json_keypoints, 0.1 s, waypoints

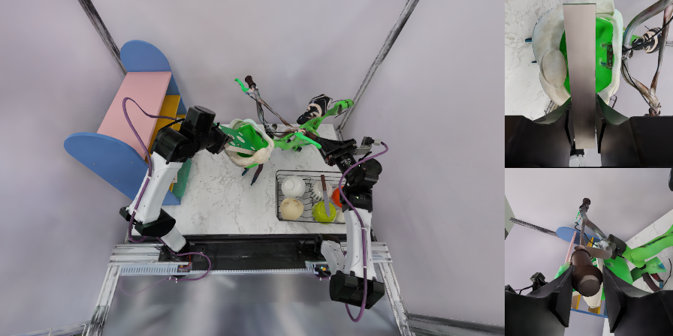R 311 -253 405, 94 34 11, 21 -29 -93, 35. L 315 82 407, 72 -25 -65, 40 -62 67, 21. Camera -137 -7 960, 52 0 -85, -1 -100 0
{"right": {"points": [198.5, -292.8, 392.3, 305.0, -244.6, 430.9, 316.6, -260.5, 379.8]}, "left": {"points": [229.5, 111.2, 485.2, 323.7, 68.8, 420.7, 307.2, 94.5, 393.0]}}

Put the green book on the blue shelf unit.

{"right": {"points": [198.6, -292.9, 392.2, 308.8, -249.9, 414.6, 313.1, -255.8, 395.9]}, "left": {"points": [203.2, 145.7, 510.5, 298.8, 95.7, 457.0, 292.9, 105.8, 440.8]}}
